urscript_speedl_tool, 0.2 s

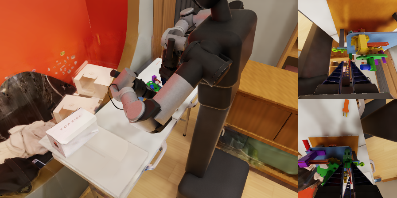R 96 779 926, -4 100 -4, 61 0 -79, 21. L 45 775 863, 56 71 43, -61 0 79, 24. Camera 942, 0 68 73, 100 0 0

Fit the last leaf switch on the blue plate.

speedl(in_tool([0.001, 0.000, 0.029, 0.00, 0.01, -0.01]), a=5) # right
rq_move(255) # right
speedl(in_tool([0.005, -0.001, -0.003, 0.00, 0.01, -0.01]), a=5) # left
rq_move(195) # left
